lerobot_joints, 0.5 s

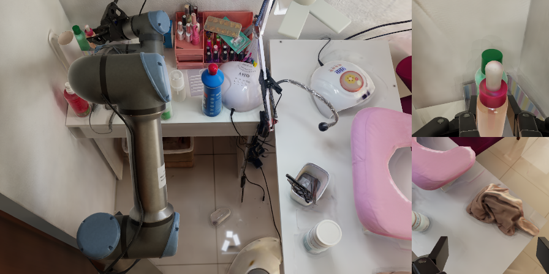R joints -72 -55 -111 -77 81 16, 379 -368 418, 47 -2 -88, -2 -100 1, 88. L joints -41 -137 -89 -17 149 -60, 414 922 94, -49 74 -46, 83 55 0, 32. Camera 67 -23 1240, 29 30 -91, 72 -70 0
{"right_j1.pos": -72.2, "right_j2.pos": -54.8, "right_j3.pos": -111.1, "right_j4.pos": -77.1, "right_j5.pos": 81.1, "right_j6.pos": 15.7, "right_grip.pos": 100, "left_j1.pos": -40.7, "left_j2.pos": -137.1, "left_j3.pos": -88.9, "left_j4.pos": -17.2, "left_j5.pos": 148.8, "left_j6.pos": -60.1, "left_grip.pos": 37}

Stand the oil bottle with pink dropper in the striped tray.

{"right_j1.pos": -72.2, "right_j2.pos": -54.8, "right_j3.pos": -111.1, "right_j4.pos": -77.1, "right_j5.pos": 81.1, "right_j6.pos": 15.7, "right_grip.pos": 100, "left_j1.pos": -40.4, "left_j2.pos": -140.4, "left_j3.pos": -89.0, "left_j4.pos": -13.3, "left_j5.pos": 148.8, "left_j6.pos": -59.4, "left_grip.pos": 0}
